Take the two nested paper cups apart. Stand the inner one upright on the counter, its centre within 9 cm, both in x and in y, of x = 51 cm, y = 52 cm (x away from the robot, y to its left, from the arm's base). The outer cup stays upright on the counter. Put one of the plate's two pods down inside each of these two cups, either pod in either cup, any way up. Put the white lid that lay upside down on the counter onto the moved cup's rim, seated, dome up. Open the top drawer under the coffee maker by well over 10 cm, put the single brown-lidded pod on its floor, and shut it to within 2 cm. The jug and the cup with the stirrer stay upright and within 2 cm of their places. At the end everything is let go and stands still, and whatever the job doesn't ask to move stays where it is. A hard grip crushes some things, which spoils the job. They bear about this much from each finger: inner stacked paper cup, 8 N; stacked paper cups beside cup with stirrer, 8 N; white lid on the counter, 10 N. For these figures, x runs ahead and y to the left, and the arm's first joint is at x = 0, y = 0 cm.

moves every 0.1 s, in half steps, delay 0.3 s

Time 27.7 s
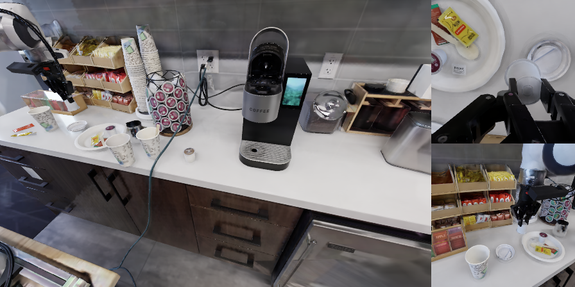C538 R326582438500600502405500530031e359474329

R431502526493502501490
R427504527
R424504527
R413502530
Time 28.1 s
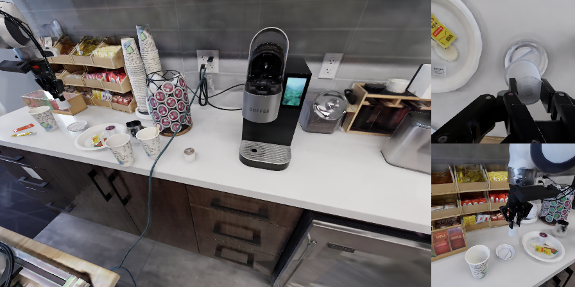C538 R315581441501600502405500530031e355477333

R430504524
R427508524
R424510524
R419510524
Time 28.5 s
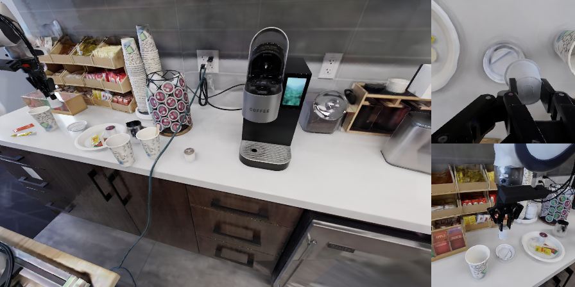C538 R301580443500600502405500530031e351481337

R430512522
R438514519
R448516518
R456516517
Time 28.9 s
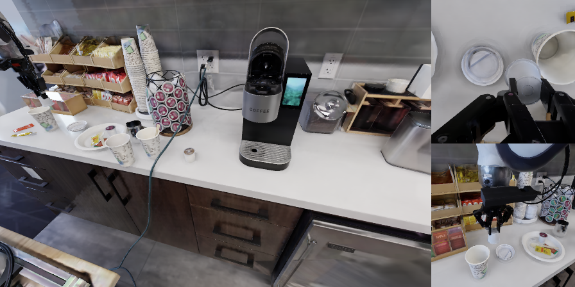C538 R289580445500600501405500530031e346486341

R461514514
R468514513
R476512512
R480512511
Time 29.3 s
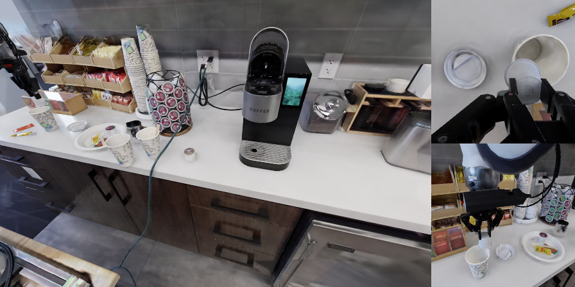C538 R282581446500600501405499530031e342490343

R483512508
R483512508
R483512508
R487512507
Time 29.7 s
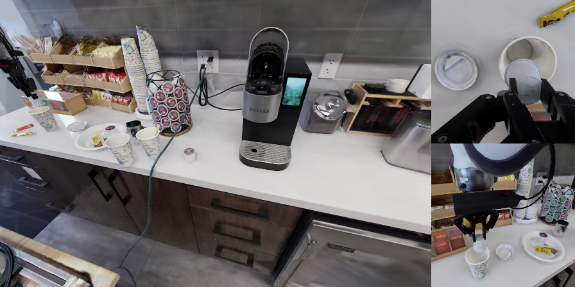C538 R278581447500600501405499530031e340493345

R494510505
R498510504
R501510504
R503510503
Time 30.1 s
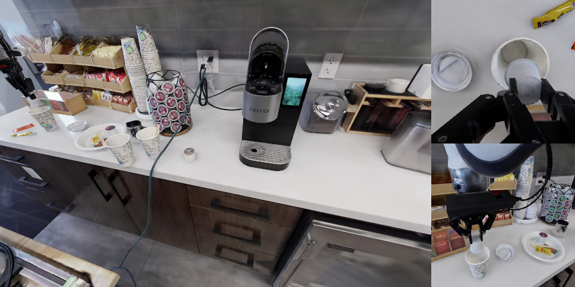C538 R275581447500600501405499530031e338494345

R503510503
R501510504
R500506503
R500504503
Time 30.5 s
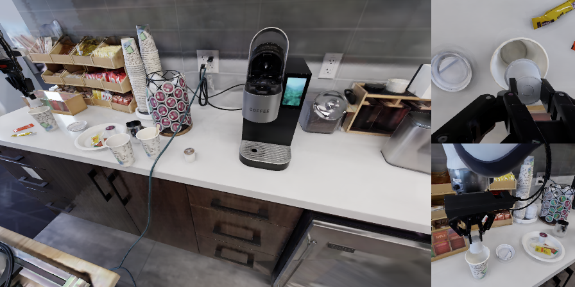C538 R275582448500600500405500530031e338495346

hold
hold
hold
hold
